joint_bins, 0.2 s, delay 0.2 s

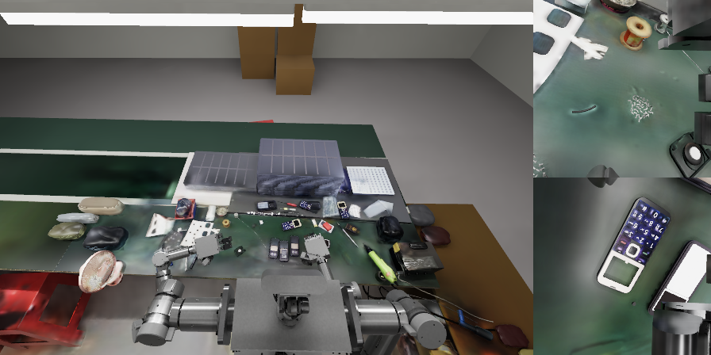R joints -141 117 -163 140 104 44 -13, 311 -169 85, -6 -10 -99, -94 35 2, 72, tips -59 -52 145, -81 -136 145, -55 -151 142, -6 -90 64. L joints -71 -62 -123 107 -118 -90 -75, 337 330 74, 20 7 -98, 68 -73 8, 65, tips -58 74 135, -69 145 128, -48 173 130, -11 105 32. Camera -84 59 1220, 62 1 -78, 1 -100 -1

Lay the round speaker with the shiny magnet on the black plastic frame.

done
